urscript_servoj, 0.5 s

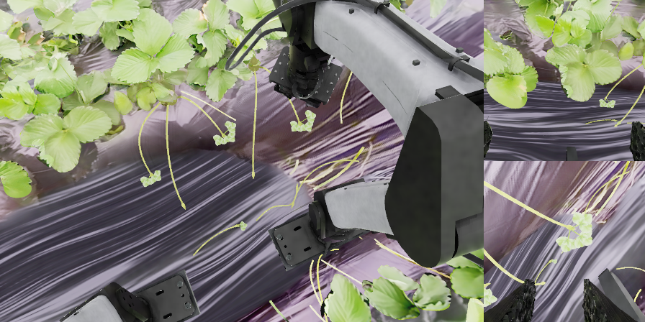R joints -7 78 55 -62 6 43, 229 -236 597, 6 -12 -99, -78 -63 3, 35. L joints 12 78 98 -84 6 10, 278 234 806, 46 0 -89, 1 -100 1, 94. Camera -8 -16 1127, 30 -12 -95, -41 -91 -1
servoj([-0.1181, 1.3649, 0.9553, -1.0806, 0.1082, 0.7496]) # right
rq_move(161) # right
servoj([0.2105, 1.3549, 1.7156, -1.4606, 0.1001, 0.1676]) # left
rq_move(0) # left

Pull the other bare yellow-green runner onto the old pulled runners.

servoj([0.1670, 1.3849, 1.0207, -1.0789, 0.1864, 0.9493]) # right
rq_move(158) # right
